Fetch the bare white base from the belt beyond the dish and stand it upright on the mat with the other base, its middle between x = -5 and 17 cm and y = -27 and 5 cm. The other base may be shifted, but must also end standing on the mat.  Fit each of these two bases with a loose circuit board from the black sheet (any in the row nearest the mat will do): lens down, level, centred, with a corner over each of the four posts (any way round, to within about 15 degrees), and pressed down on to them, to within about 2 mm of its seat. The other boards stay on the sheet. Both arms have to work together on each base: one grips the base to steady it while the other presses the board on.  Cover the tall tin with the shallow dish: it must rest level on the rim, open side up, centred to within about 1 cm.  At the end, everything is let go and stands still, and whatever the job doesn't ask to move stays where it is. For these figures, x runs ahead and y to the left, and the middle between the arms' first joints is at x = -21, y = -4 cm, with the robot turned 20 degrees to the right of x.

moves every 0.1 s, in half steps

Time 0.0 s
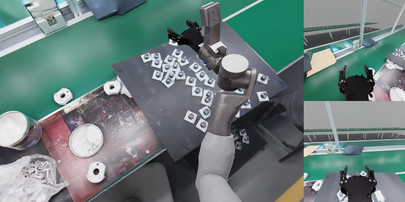C567 R525631375452526584587502549070e548655250 L369632313504526597600499496071e407659193

L511510497496504501460
L522520494493506502460
L540534490486512504461
L553544488481516507480
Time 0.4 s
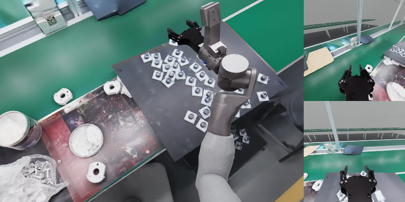C567 R525631375452526584587502549070e548655250 L375637311509532594600501490025e405659190

L545538488486512506492
L545540488486514506500
L552546485482516505500
L552544485482514505500
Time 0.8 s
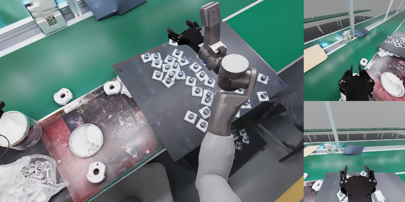C567 R525631375452526584587502549070e548655250 L384645309516543589598504480021e401657185

L554544486483514508500
L556548485481516507500
L554544486482516505500
L551544487484516506500
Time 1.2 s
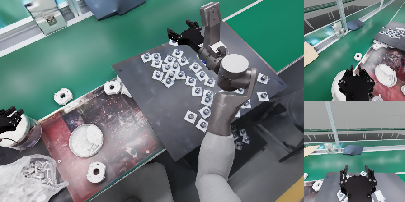C567 R525631375452526584587502549070e548655250 L395654306523554581595505470021e397654182

L554546486483518508500
L552546483482516505500
L552544485482514505500
L556546486483516508500
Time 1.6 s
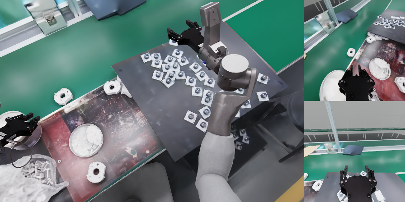C567 R525631375452526584587502549070e548655250 L405663303528565571591505459021e392652182

L553542488484516506500
L552544485482516505500
L549544487484516506500
L547540488484514506500
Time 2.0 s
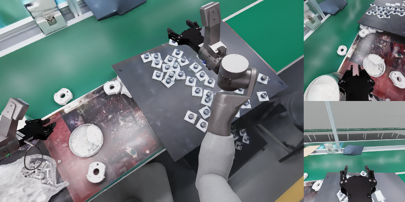C567 R525631375452526584587502549070e548655250 L415672300532574559586503449021e387651185

L529524492491508504500
L524518494493508504500
L522522494493508504500
L524520494493508502500e503504518
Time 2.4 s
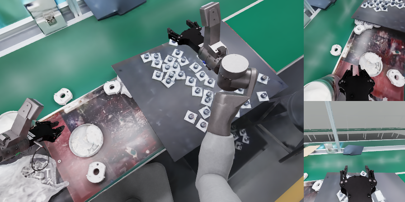C567 R525631375452526584587502549070e548655250 L421676299534578553583502444021e385650189

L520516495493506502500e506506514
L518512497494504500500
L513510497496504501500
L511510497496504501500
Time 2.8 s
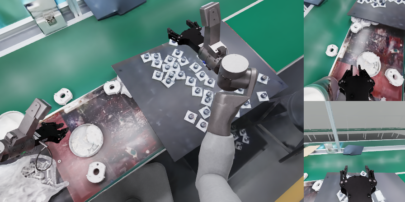C567 R525631375452526584587502549070e548655250 L424679298535580549581500441021e385651191

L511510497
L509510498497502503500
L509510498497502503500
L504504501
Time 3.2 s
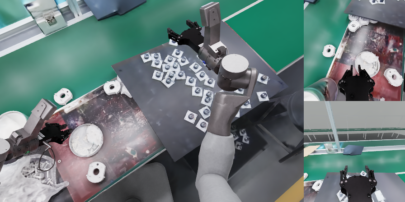C567 R525631375452526584587502549070e548655250 L426681297535582546580500440021e385651192

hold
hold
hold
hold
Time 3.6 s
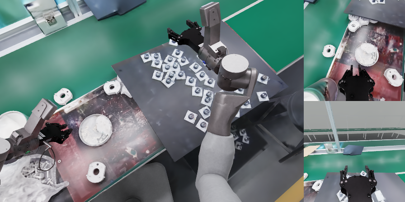C567 R525631375452526584587502549070e548655250 L426681297534582546580500440021e385651192

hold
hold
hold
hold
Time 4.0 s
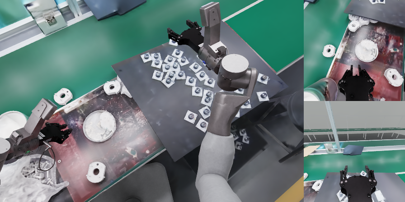C567 R525631375452526584587502549070e548655250 L426681297534582546580500440021e385651193

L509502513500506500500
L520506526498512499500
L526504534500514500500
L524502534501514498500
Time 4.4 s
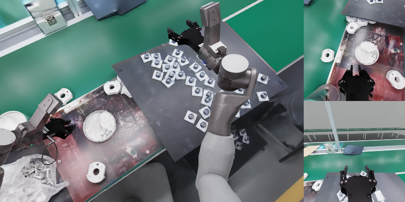C567 R525631375452526584587502549070e548655250 L429682302537582543575500434021e383650199

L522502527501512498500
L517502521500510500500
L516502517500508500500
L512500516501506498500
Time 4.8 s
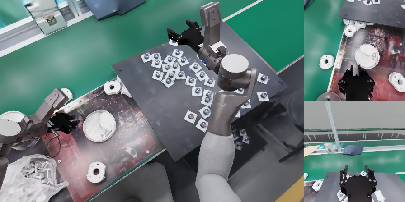C567 R525631375452526584587502549070e548655250 L432682307540582541571500430021e383650205

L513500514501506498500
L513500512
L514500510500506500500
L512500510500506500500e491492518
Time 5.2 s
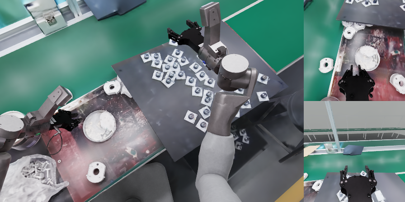C567 R525631375452526584587502549070e548655250 L434683309541582539569500428021e383649208

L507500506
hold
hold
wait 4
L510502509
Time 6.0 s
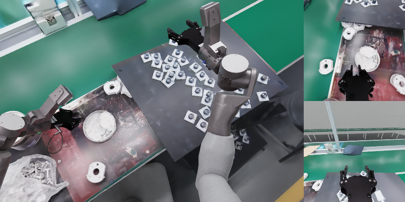C567 R525631375452526584587502549070e548655250 L435683310542582539568500427021e382649210

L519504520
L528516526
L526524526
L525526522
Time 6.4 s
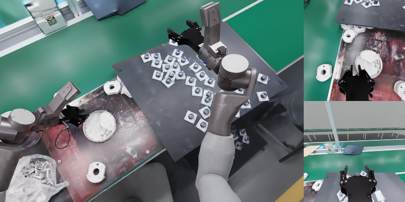C567 R525631375452526584587502549070e548655250 L439686314542582539568500427021e386650214

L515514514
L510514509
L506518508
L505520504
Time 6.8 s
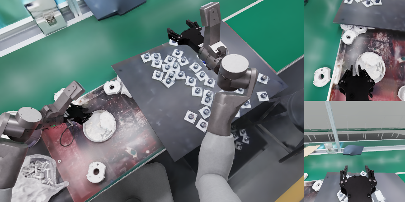C567 R525631375452526584587502549070e548655250 L441689316542582539568500427021e388651215

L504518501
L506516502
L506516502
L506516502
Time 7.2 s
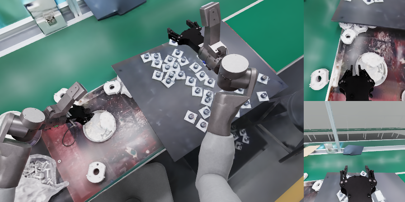C567 R525631375452526584587502549070e548655250 L442692317542582539568500427021e390652215

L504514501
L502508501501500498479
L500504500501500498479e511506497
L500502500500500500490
